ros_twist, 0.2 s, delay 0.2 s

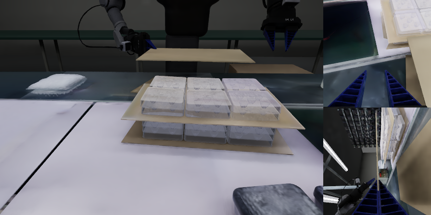R 213 -148 150, 85 53 0, 0 0 -100, 3. L 389 304 184, 67 -12 -73, -18 -98 0, 39. Camera 1139 -62 298, -90 -5 -42, -6 100 -1

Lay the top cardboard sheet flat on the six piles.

right_twist: {linear: {x: 0.100, y: 0.003, z: 0.006}, angular: {x: 0.01, y: -0.01, z: -0.01}}
right_gripper: {position: 0.000}
left_twist: {linear: {x: 0.000, y: 0.000, z: 0.000}, angular: {x: 0.00, y: 0.00, z: 0.00}}
left_gripper: {position: 0.040}
